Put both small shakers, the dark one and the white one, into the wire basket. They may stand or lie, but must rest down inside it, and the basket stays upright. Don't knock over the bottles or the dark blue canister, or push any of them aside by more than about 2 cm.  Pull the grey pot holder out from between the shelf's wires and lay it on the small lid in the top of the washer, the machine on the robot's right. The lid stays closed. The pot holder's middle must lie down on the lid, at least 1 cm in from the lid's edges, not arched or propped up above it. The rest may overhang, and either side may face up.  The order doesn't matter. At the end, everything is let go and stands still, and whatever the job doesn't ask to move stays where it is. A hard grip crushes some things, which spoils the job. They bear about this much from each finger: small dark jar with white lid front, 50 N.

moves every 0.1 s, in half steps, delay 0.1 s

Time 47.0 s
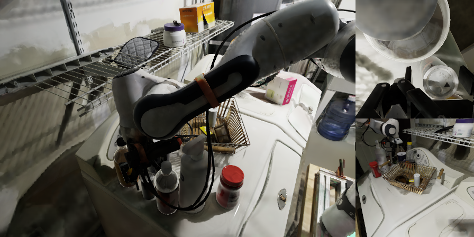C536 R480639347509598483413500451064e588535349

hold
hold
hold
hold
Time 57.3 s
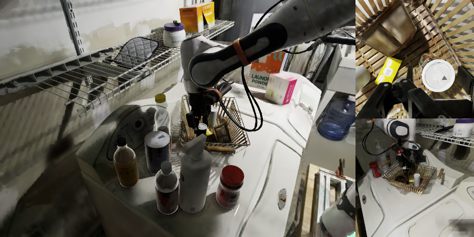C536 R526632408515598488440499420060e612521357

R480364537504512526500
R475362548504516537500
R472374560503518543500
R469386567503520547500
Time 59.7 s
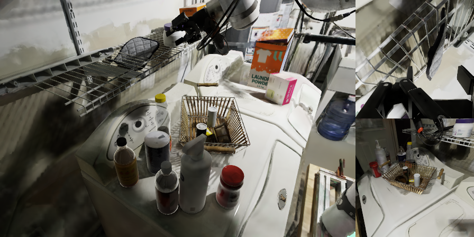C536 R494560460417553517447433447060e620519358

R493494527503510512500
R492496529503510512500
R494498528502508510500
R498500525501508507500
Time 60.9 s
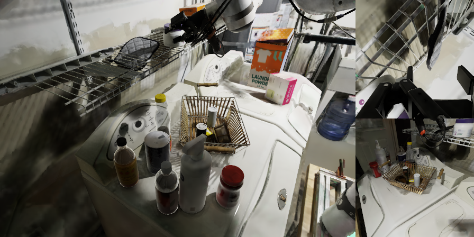C536 R492559464414546522450430449060e619520360

hold
hold
R480512502506498507475
R459522504510494513475
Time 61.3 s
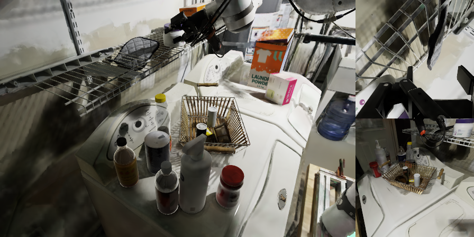C536 R492559464413545522450430449057e618520360

R444532508510494513477
R440536513509494510487
R445528517508496508500
R453518519506498507500
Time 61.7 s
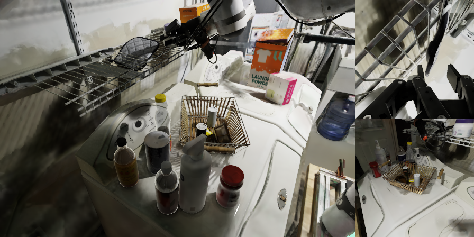C536 R484564464410539521456429444035e615523363

R460510517505498504500
R468504514
R473502512
R474500509
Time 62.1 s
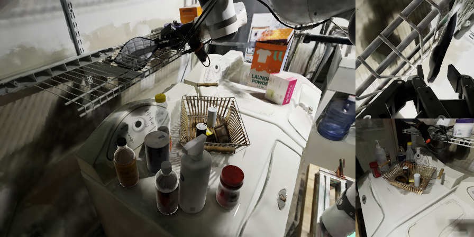C536 R480567466410537521458429443035e611526367

R475502507
R475504507
R476504505
R481504503
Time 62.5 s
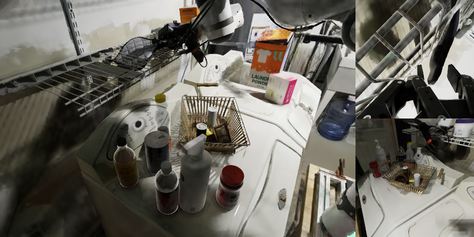C536 R477567467409537521458429443035e610527368

R487502501
R491500500
R494498499
R494498498
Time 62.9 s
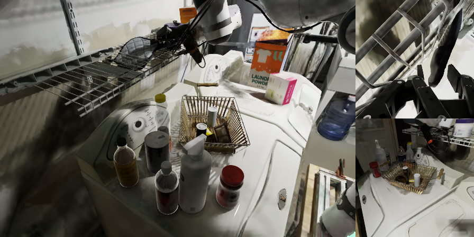C536 R476567468409536521459429443035e609528369

R496500498
hold
hold
hold
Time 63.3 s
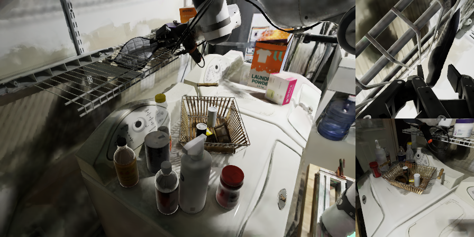C536 R475567467409536521459430442035e608528369

hold
hold
hold
hold
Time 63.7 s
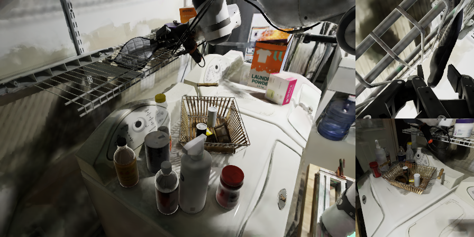C536 R476567468410537521458430442035e608528369

hold
R499498497497500501465
R500498500499500502465
R500500500500500500468
R500500500500500500477
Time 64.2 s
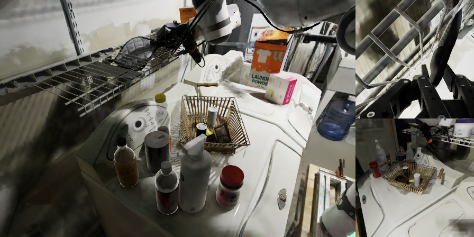C536 R476567468409537521458430442014e608528369

R500500500500500500486
R500502500500500500494
R502502501500500500494
R502502501500500500494
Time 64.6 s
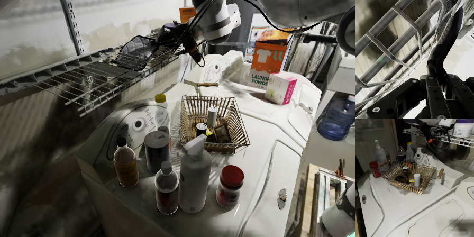C536 R476567468409537521458430442005e608528369

hold
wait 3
R501476507
R501450513
R505412518
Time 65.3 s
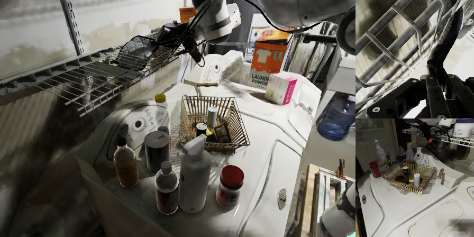C536 R475566468409537521458430442005e608528369

R512382523
R529364515
R543356501
R564386484
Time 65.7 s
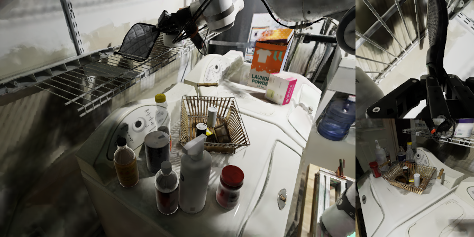C536 R478549472410537523457430442005e610527368

R579416473
R591446465
R574476465
R579488458
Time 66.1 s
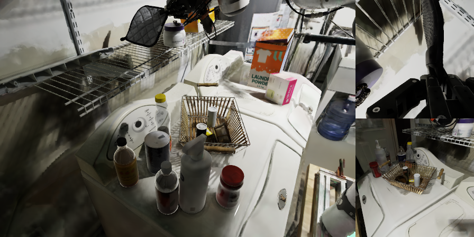C536 R488538472410536523458430442005e616523364

R585494454
R598494451
R583492453
R590488449502494501495
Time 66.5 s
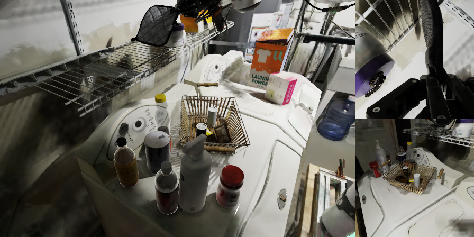C536 R499537471410538523456430444005e622519359

R593488447502494501495
R600488445502494501495
R583490449502494501495
R587490450503494503495
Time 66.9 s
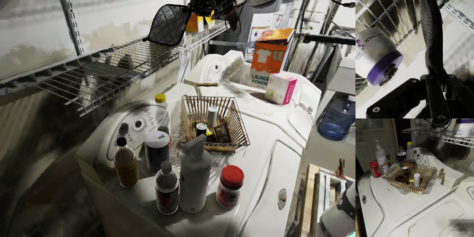C536 R509536468411538523456430444005e628516354

R590492449503496503495
R598496451
R581496454
R583498455500498504495
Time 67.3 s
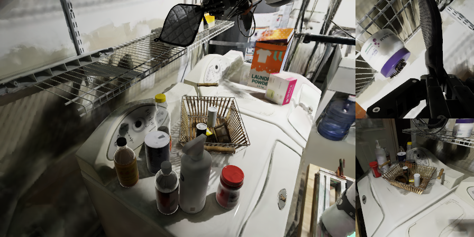C536 R523535466411538524455430444005e635513346

R586504459498500506495
R596510461498502506495
R577506464
R578512466498504506495
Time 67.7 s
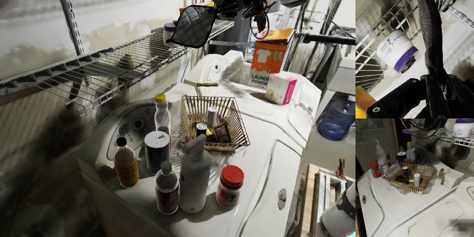C536 R535537465412539526453429447005e640512341

R579516469498506506495
R587524470495510507495
R571518472498508506495
R570524478497510507495
